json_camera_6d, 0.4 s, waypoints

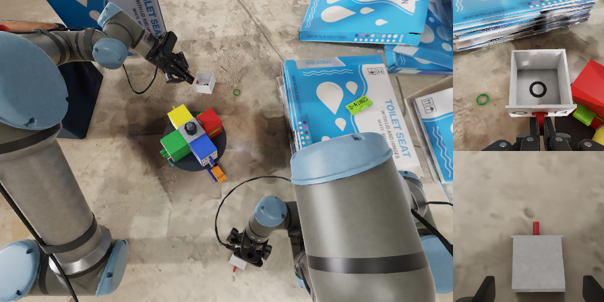R 60 360 810, -20 68 70, -91 -40 13, 84. L -132 -264 843, 67 41 62, -26 91 -32, 8. Camera 945, 1 -33 -94
{"right": {"position": [0.060, 0.360, 0.810], "rotation": [-0.370, 0.609, -0.701, -0.907, -0.402, 0.129], "gripper": 0.084}, "left": {"position": [-0.132, -0.264, 0.843], "rotation": [0.693, -0.053, -0.719, -0.260, 0.912, -0.318], "gripper": 0.008}}

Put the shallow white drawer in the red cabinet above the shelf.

{"right": {"position": [0.050, 0.392, 0.843], "rotation": [-0.370, 0.609, -0.701, -0.906, -0.402, 0.129], "gripper": 0.084}, "left": {"position": [-0.132, -0.264, 0.843], "rotation": [0.693, -0.054, -0.719, -0.259, 0.912, -0.318], "gripper": 0.000}}
